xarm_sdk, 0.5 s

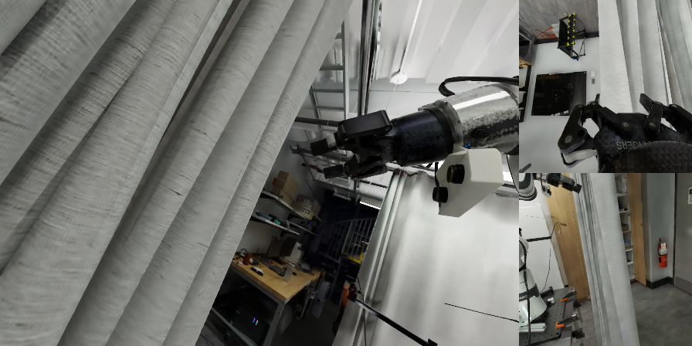R 373 175 615, 87 5 -49, -5 100 2, 88. Camera 233 463 495, 65 -73 19, -73 -54 42
arm.set_servo_cartesian([373.0, 175.5, 615.3, 178.1, 60.5, -178.8])
arm.set_gripper_position(850)

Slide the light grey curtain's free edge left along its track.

arm.set_servo_cartesian([374.4, 175.3, 611.7, 179.9, 60.2, -177.2])
